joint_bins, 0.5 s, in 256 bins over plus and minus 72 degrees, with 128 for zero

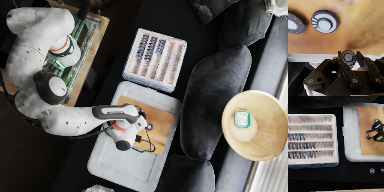R joints -70 66 35 -112 -12 140 -125, 437 -124 -150, -8 64 -76, -100 -5 6, 41. Camera 553 -318 1200, -7 20 -98, 94 34 0

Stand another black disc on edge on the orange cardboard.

128 128 128 127 128 129 128 161
